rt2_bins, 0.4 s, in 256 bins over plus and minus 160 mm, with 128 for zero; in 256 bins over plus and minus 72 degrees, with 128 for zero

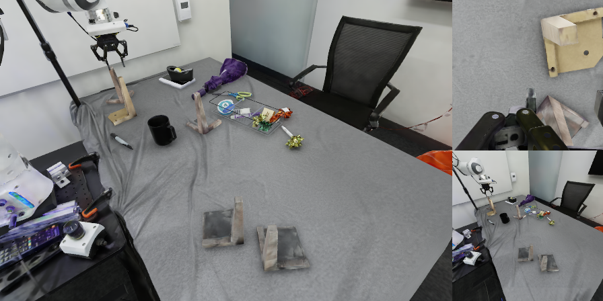R 438 387 231, -5 -3 -100, -99 15 4, 56. Camera 263 -713 611, 40 62 -68, 81 -59 -6

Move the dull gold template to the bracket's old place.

0 128 111 94 128 128 137 93
